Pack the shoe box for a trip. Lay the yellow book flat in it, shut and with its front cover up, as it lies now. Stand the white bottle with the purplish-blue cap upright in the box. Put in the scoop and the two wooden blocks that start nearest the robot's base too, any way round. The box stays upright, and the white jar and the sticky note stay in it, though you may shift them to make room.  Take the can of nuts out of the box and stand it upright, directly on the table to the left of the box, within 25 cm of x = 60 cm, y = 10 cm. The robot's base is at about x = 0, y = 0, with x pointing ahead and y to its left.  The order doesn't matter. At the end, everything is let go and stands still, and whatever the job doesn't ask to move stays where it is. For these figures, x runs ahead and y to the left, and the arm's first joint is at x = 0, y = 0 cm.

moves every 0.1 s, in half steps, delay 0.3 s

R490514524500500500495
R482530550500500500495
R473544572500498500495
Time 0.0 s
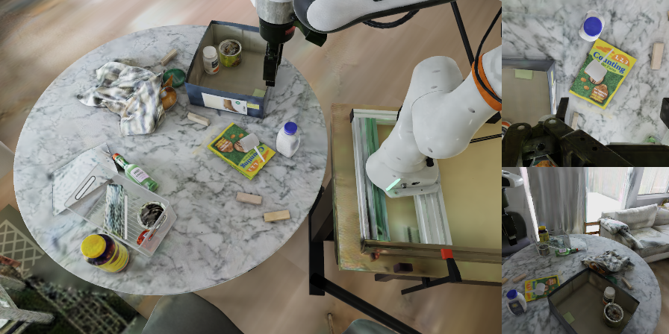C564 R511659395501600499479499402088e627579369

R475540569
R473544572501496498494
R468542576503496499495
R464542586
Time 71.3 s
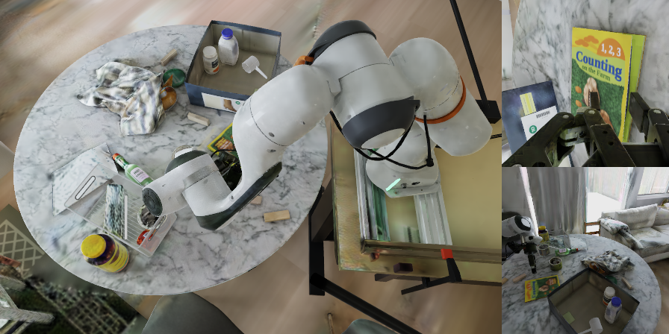C564 R484733371547565559462576447035e542610346

hold
hold
hold
hold
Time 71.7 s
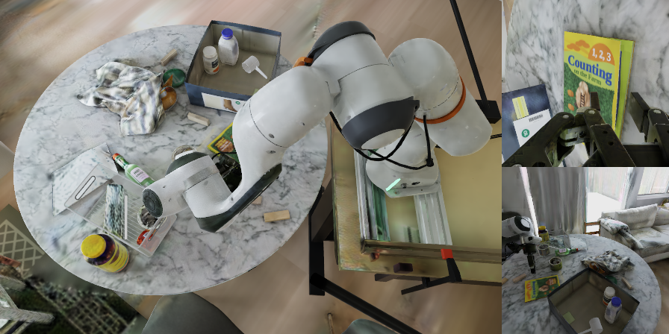C564 R484735369547567558461574446035e542610346

hold
hold
R505508503
R506518506
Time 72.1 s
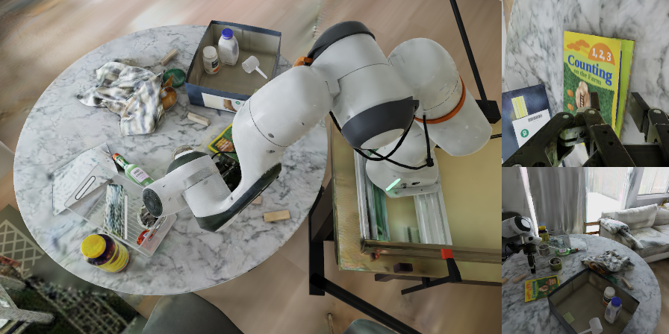C564 R484735370547567558462574445035e542610346

R508528510
R509536512
R511538513
R512536514
R513526517
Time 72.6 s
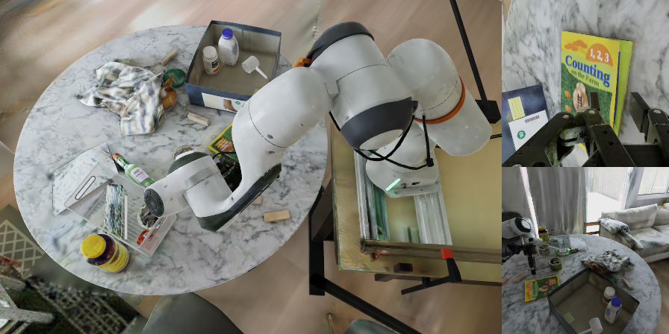C564 R485737370547567557462574445035e541611346

R515514518
R515504521
R517498522
R516492524
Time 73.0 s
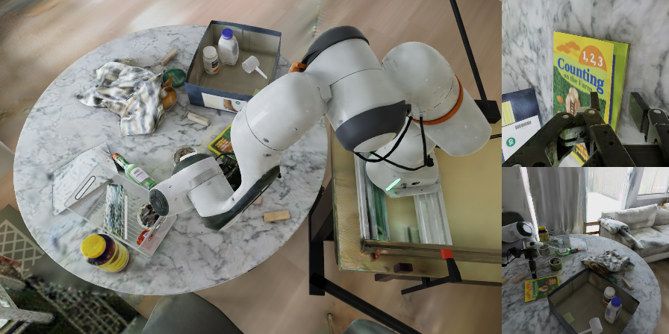C564 R487742372547567557462574444035e540613346

R518486525
R519480526
R518474525
R516466524
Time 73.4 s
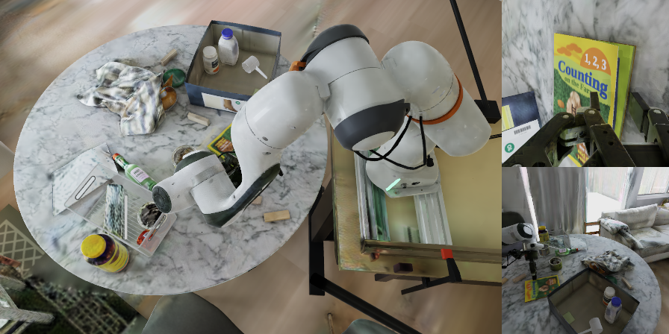C564 R488743374548567557462574444035e540613347

R516458524
R518450525503498502491
R518444528503498502491
R522442530503498502479
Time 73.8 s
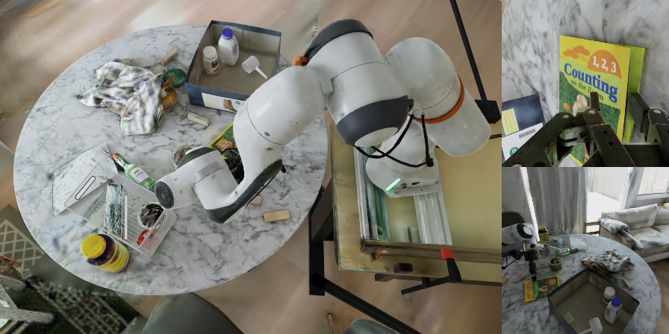C564 R490742376549567556462574445035e541610348

R524442531503496502486
R522454525503496499489
R519466519
R514476516
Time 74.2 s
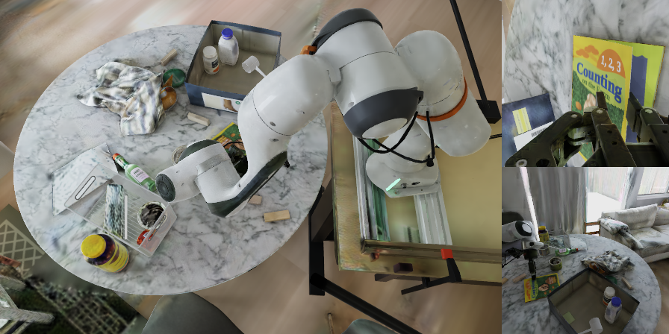C564 R491737378548568556461574445018e544607349

R511480513
R508482514
R507484511
R505486508
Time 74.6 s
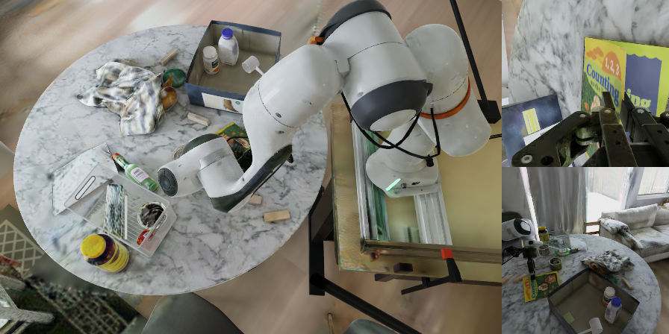C564 R493734379548568556461573444012e546603351

R503490502
R503494499
hold
hold
